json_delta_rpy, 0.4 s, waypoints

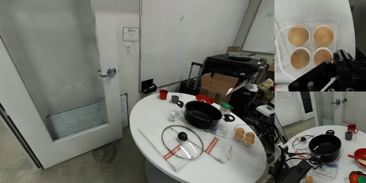R 287 -170 76, 0 0 -100, -99 -15 0, 0. Camera 346 692 602, 71 -52 -47, -58 -81 2

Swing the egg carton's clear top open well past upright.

{"arm": {"position": {"x": 28.4, "y": 3.1, "z": 27.2}, "rotation": {"roll": -0.2, "pitch": -0.2, "yaw": 0.3}}}
